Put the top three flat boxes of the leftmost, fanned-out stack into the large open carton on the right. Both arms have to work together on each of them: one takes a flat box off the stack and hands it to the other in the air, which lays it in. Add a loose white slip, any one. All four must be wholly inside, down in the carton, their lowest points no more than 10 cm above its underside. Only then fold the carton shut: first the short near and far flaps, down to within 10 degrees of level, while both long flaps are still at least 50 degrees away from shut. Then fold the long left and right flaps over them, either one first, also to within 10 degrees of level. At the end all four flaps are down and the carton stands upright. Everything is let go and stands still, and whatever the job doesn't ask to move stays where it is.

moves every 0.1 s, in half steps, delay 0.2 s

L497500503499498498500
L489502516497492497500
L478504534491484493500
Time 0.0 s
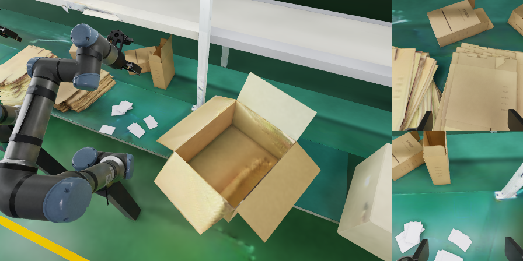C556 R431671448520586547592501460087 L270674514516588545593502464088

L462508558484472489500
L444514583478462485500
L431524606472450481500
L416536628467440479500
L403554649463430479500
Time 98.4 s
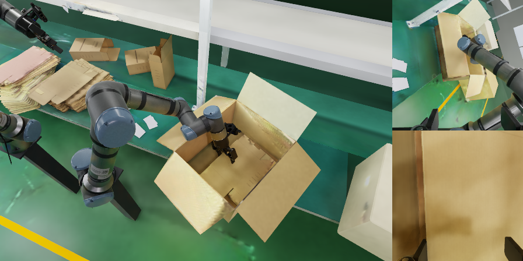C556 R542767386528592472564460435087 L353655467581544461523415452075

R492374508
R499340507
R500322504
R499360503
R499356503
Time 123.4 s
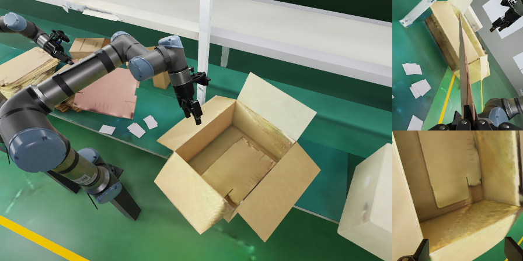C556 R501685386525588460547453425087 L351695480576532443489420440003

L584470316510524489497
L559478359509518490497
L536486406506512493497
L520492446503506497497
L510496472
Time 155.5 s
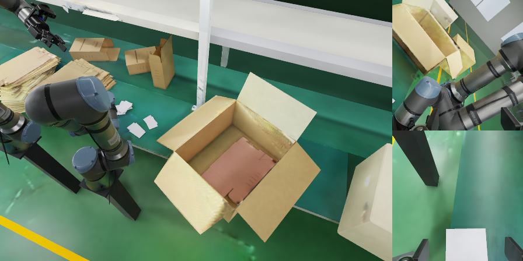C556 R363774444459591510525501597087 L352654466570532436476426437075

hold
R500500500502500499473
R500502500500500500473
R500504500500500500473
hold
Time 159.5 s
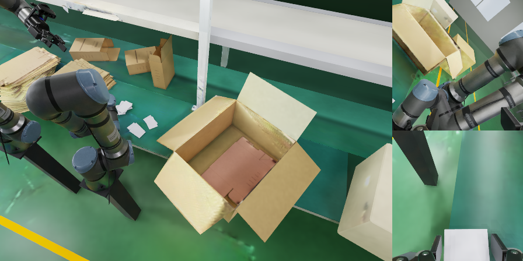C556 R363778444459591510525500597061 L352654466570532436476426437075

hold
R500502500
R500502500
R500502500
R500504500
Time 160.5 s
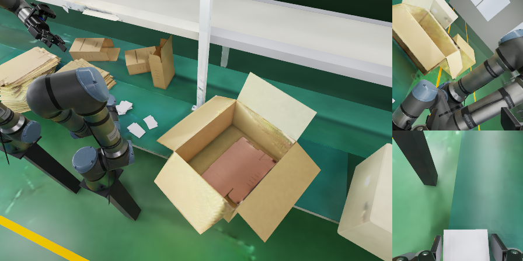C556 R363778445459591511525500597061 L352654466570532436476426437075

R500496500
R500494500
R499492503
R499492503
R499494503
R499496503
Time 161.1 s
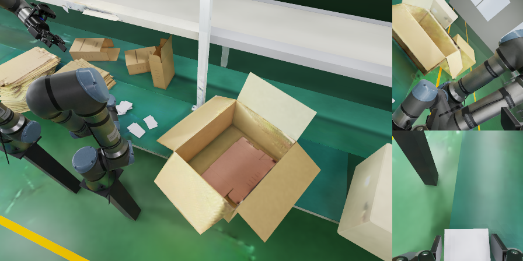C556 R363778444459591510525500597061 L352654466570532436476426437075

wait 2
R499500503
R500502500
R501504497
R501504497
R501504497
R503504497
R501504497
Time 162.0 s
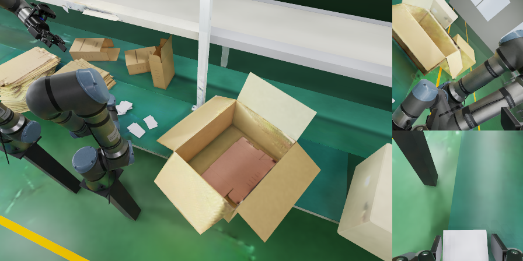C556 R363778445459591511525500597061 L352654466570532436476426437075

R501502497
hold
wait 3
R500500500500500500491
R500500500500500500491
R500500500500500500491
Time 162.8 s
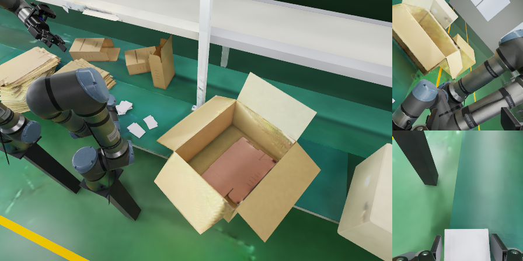C556 R363778444459591510525500597061 L352654466570532436476426437075

hold
R500500500500500500495
R502500499
hold
hold
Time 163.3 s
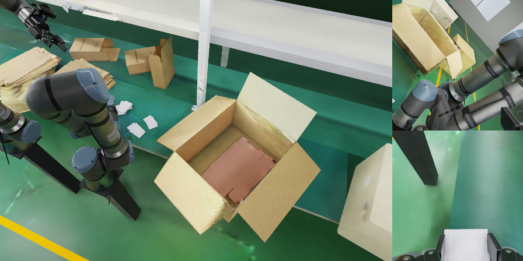C556 R363778444459591510525500597052 L352654466570532436476426437075

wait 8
R507452497500502500492
R515406495500502500492
R544374485500514500492
R570358476500526500490
R599364466497542499490
R621376458497554499490
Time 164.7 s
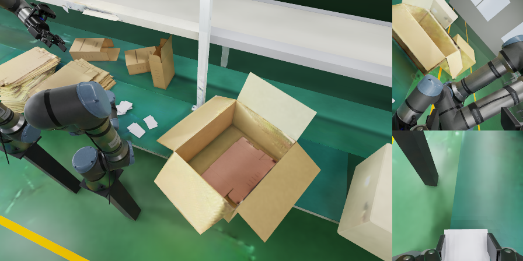C556 R366767443460591511528500596051 L352654466570532436476426437075

R634386453497560499490
R642392450497564499490
R610420461497550499490
R610422461497552499490
R613420460497554499490
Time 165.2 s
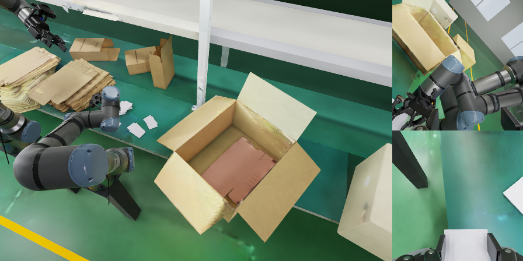C556 R385750437465591521554502584051 L352654466570532436476426437075

R625412457497558499490
R637406454497562499490
R642402451497566499490
R646400450497568499490
R611422460499552498490
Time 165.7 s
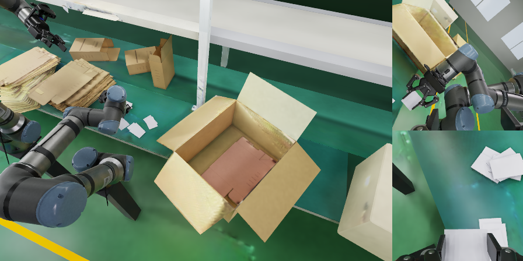C556 R405736430473592529578503562051 L352654466570532436476426437075

R611422460499552498490
R615420459497552499490
R627412456497558499490
R639406453497562499490
R644402451497566499490
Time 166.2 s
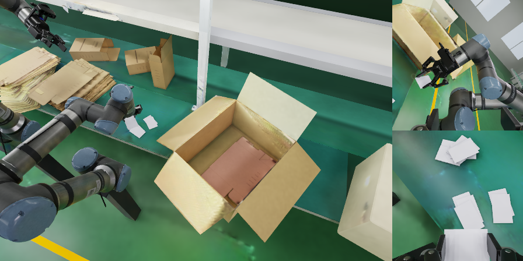C556 R421725425482592534591503540051 L352654466570532436476426437075

R648402449497566499490
R614424461497552499490
R613424460497552499490
R616422461497552499490
R627414456497558499490
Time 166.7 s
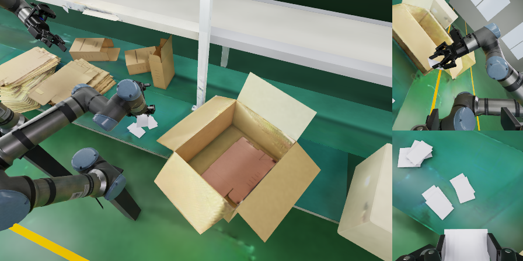C556 R441712418494593537599502510051 L352654466570532436476426437075

R639408453497562499490
R644404451497566499490
R648402449497568499490
R613424460497552499490
R615424459497552499490
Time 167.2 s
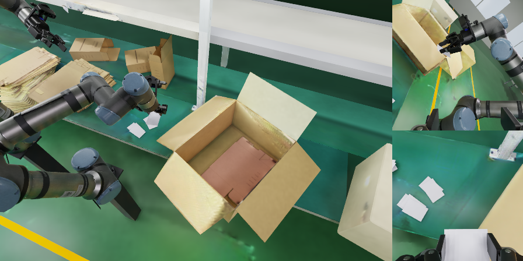C556 R462697411507593535597502476051 L352654466570532436476426437075

R617422458497552499490
R629414455497558499490
R638406451497562499490
R610426461497550499490
R576448474497534499490
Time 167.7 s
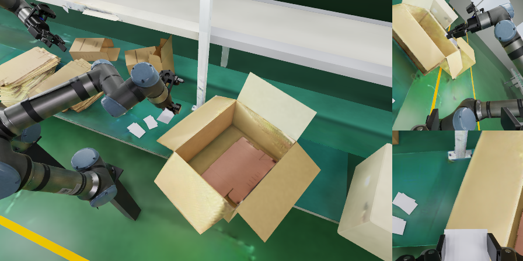C556 R479687405516594531588501452051 L352654466570532436476426437075

R546470485497520499490
R523486492499510498490
R512492497
R506496499
R504498500
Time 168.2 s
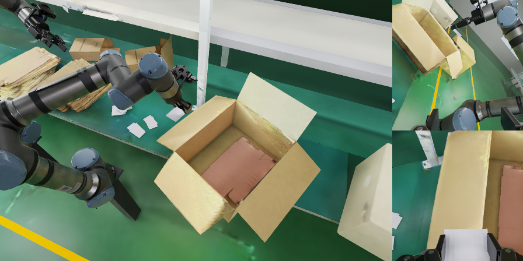C556 R488680402520594527580500440051 L352654466570532436476426437075

hold
hold
hold
hold
hold
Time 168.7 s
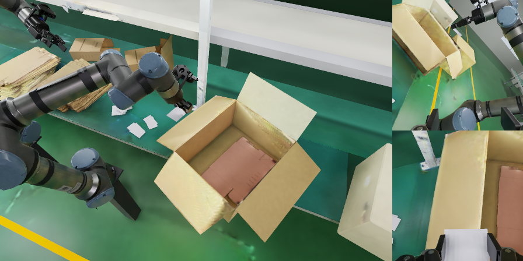C556 R489680402521594527579500439051 L352654466570532436476426437075

R500504500499502503490
R509510500499506503490
R522520499498514505490
R539532499499526507490
R557544497498536510490
R576558495498548510490
R591572493497558512490
R603586490497568512490
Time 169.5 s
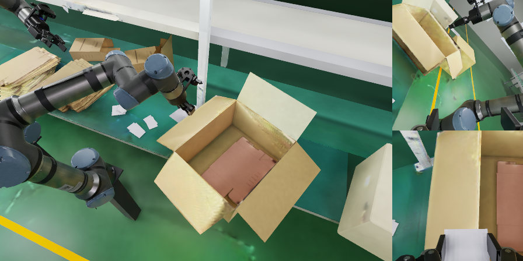C556 R493685402521595524572502431051 L352654466570532436476426437075

R614600486495576513490
R620614481495582513490
R625626476494588511490
R627636471493594509490
R627646467494598507490
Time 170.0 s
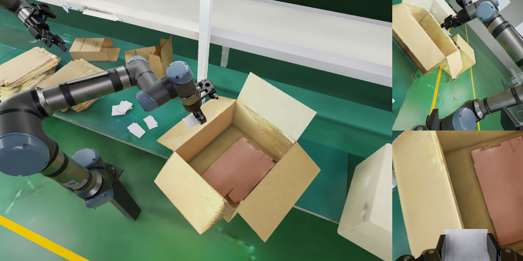C556 R509699400521597514541504409051 L352654466570532436476426437075

R625656461493600505490
R620662455493602503490
R614668451494602501490
R607670445493600499490
R597670443492598497490
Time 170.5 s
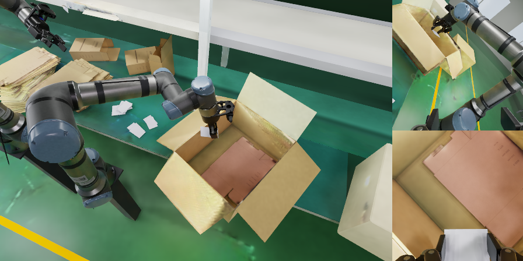C556 R529725394520598498486501401051 L352654466570532436476426437075

R587666440493594494490
R579662440492590492490
R568654440492584491490
R558644442492578491490
R549632446493570490490
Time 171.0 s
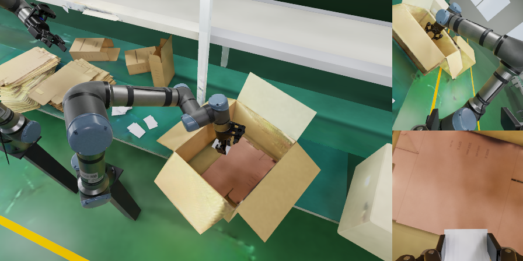C556 R542749385519597484441498419051 L352654466570532436476426437075

R539618450493562490490
R532600458494552492490
R524580465497542493490
R517558475498530494490
R513536484498520496490
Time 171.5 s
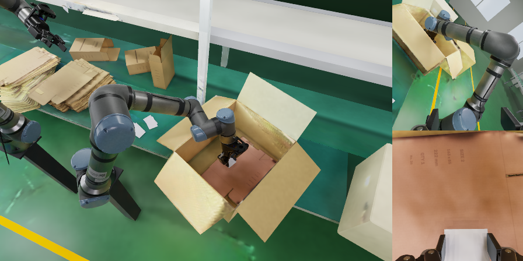C556 R547765378517596476421499439051 L352654466570532436476426437075

R507520491498512496490
R504510494499506498490
R503504497
hold
hold
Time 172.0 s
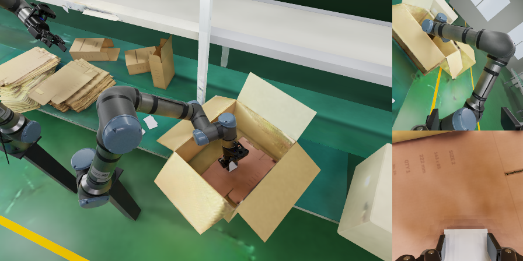C556 R549770377516595474416500446051 L352654466570532436476426437075

hold
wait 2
R500500500500500500514
R501500502500500500514
R501498502500500500514
R501498502500500500514
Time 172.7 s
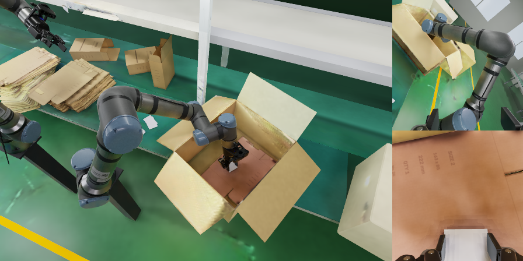C556 R549770376516595474416500446052 L352654466570532436476426437075

R501498502500500500513
hold
hold
hold
hold
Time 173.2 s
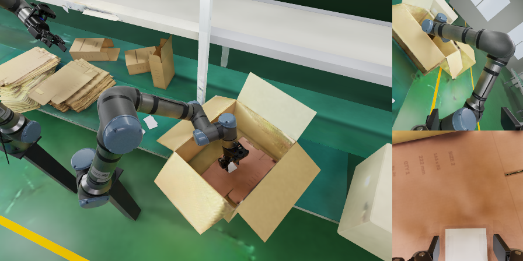C556 R549769377516595475415500447065 L352654466570532436476426437075

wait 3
R506456508510512498500
R512410517520524496500
R516370526528536494500
R520342531534546494500
R526338539538550492500
R528342545538552492500
R534358553540552491500
R537372560541552493500
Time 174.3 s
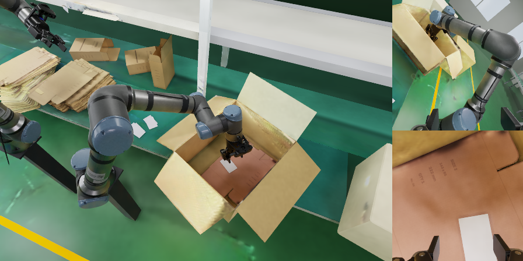C556 R552750381515598486407510466065 L352654466570532436476426437075

R541386565541552493500
R545394570541552493500
R546400571541552493500
R547404573541552493500
R548410575541554493500
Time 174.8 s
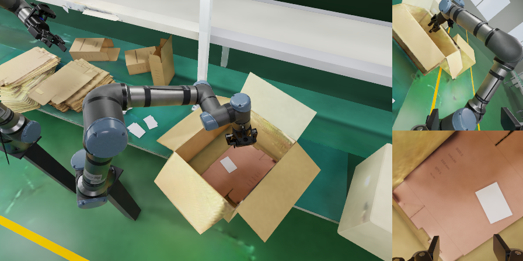C556 R558732391518598502402518495065 L352654466570532436476426437075

R550412574541554493500
R550412574541554493500
R550410576541552493500
R550410576541552493500
R550410576541552493500
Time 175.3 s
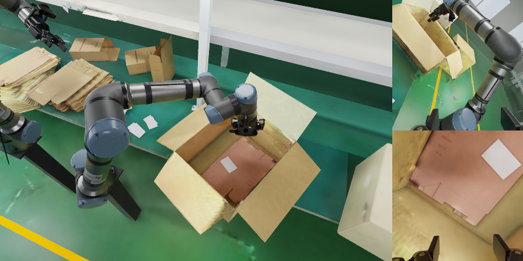C556 R565718402524596517405519526065 L352654466570532436476426437075

R550410576540552491500
R550410576540552491500
R550410576540552491500
R550410576541552493500
R539432559533540495500
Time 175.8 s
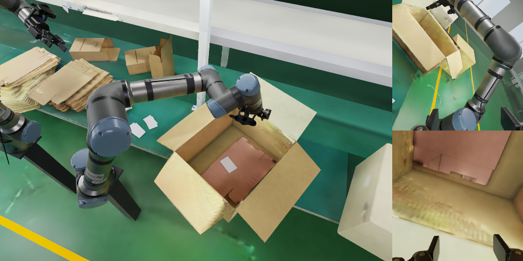C556 R573703415536589529419514557065 L352654466570532436476426437075

R526454541523526497500
R515474524513516499500
R507488512506508499500
R504496505
hold
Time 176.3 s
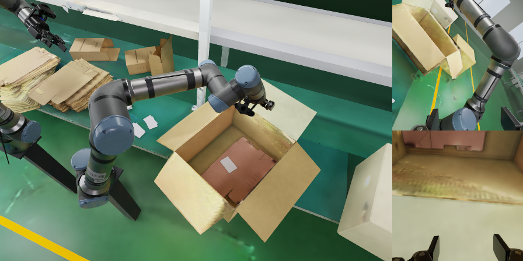C556 R577696421541585533428508569065 L352654466570532436476426437075

hold
hold
hold
hold
R519472529504504498460
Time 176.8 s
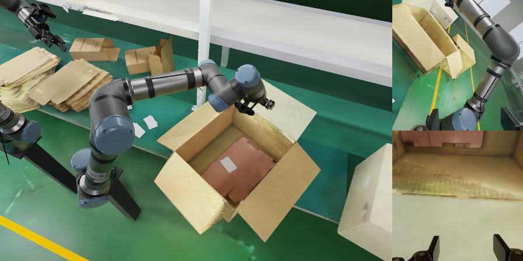C556 R578696421542584534429508570065 L352654466570532436476426437075

R539444559510512498460
R555418587514518496460
R568402606518522497490
R572392617518524497460
R576388620521524498460
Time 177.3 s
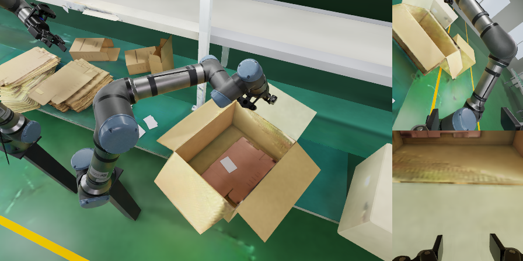C556 R583689428545582535432506573043 L352654466570532436476426437075

R561426596513520501472
R545464570508514503475
R531500546502508504478
R522524530498504505488
R518536521496502506500
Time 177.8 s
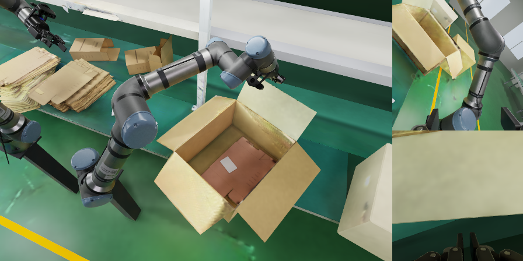C556 R592678442549580536440500580001 L352654466570532436476426437075

R516542517496500506500
R512534512496500506500
R512536512496500506500
R512536512496500506500
R512540512496500506500
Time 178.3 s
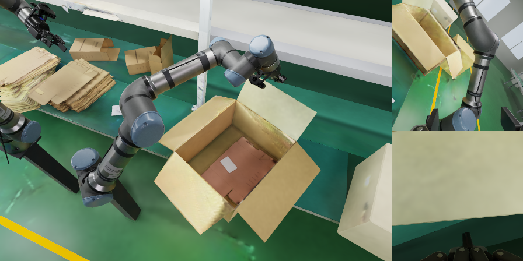C556 R595683445547582534441500580000 L352654466570532436476426437075

R513542514496500506500
R513544514496500506500
R513546514494500507500
R509536511496500506500
R497522499
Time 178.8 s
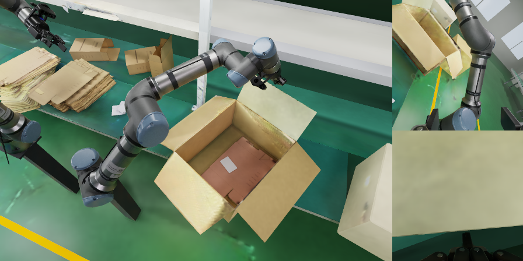C556 R597689447544584532441500580000 L352654466570532436476426437075

R486508489
R478496479
R470490472
R469482468
R465480465
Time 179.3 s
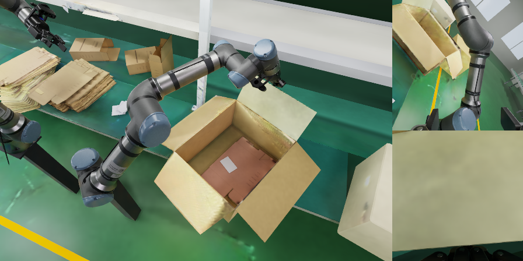C556 R596691446543585531441500580000 L352654466570532436476426437075

R469482470
R469484468
R469484468
R466486467
R465486465
